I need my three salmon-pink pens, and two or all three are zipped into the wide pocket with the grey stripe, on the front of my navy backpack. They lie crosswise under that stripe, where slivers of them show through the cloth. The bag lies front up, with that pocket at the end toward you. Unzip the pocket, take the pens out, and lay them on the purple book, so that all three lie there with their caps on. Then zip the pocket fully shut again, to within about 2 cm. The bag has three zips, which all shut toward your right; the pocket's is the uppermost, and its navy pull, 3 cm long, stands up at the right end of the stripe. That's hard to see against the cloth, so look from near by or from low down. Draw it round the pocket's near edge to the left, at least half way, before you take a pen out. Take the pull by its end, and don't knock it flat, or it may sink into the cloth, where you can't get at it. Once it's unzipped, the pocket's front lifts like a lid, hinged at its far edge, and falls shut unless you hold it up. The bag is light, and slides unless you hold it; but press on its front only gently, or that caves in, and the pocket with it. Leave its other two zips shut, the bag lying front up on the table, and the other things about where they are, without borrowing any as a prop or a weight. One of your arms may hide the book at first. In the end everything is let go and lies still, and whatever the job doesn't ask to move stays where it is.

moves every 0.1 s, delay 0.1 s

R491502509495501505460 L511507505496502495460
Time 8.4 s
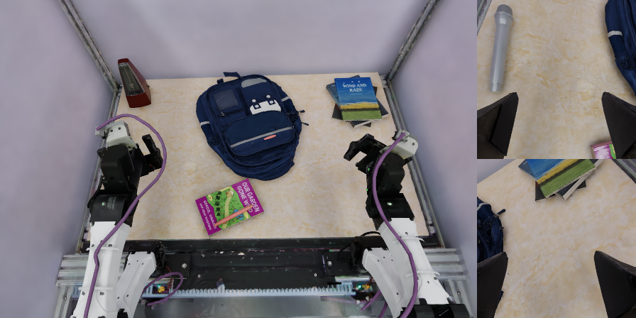C561 R590700366527529592588532464090 L424687359485542589596486523089

R482503518490502510460 L522514510493504489460
R475503526485503515464 L533521516489506484460
R472496531486505518490 L540522519488508480460
R482492522491507515494 L533510515493506483460
R482492519491507515500 L534505515495506482468
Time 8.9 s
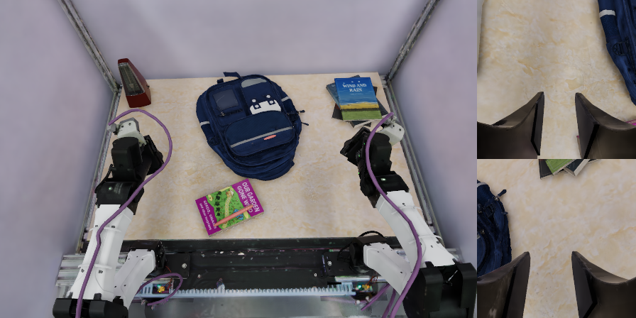C561 R581704375521550584583536458043 L432699364496558581595477521011

R480494520490507516500 L537503516495506481489
R483494519491506513500 L532497516497505483500
R479496521490506515500 L535500519496506482500
R475498520488505516500 L537503521495506480500
R478495518490504514500 L533496519499505483500
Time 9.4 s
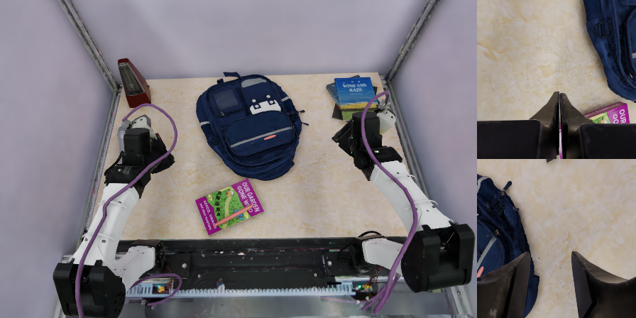C561 R575705382518564575574541447043 L442706367512568572590462521000

R474496520489503516500 L537497522498506482500
R472499519487504517500 L540498523498507480500
R476497517489503515500 L534495522499506483500
R473498519488503516500 L537499522497506481500
R471500516486503517500 L540498522497507480500
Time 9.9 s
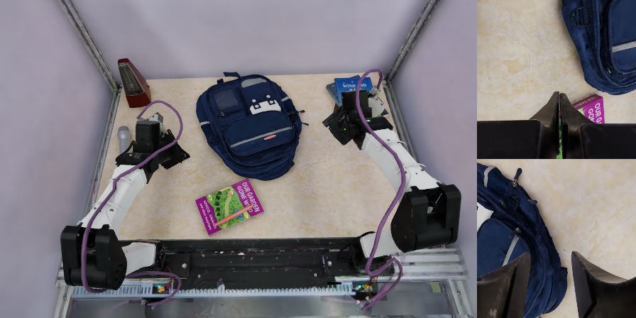C561 R567706390509577564565544438043 L452713372528572563583449522000

R475496515488503514500 L535494522499506483500
R472498518487503516500 L538499522497507481500
R470500515485503517500 L540499522496507480500
R474498513487503515500 L536495521498506482500
R472500515486503516500 L538500521497507481500
